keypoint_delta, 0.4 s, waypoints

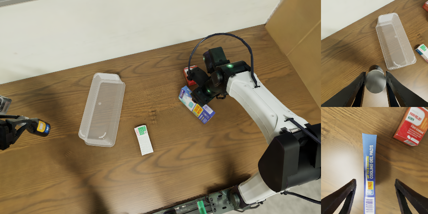R 163 639 299, -14 97 18, 74 -2 68, 62. L -407 494 147, 23 77 60, 95 -3 -32, 30. Camera 766, 0 93 36, 100 0 0

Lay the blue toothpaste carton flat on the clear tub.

R495533496505502481513506486 L500500500491500503509499497
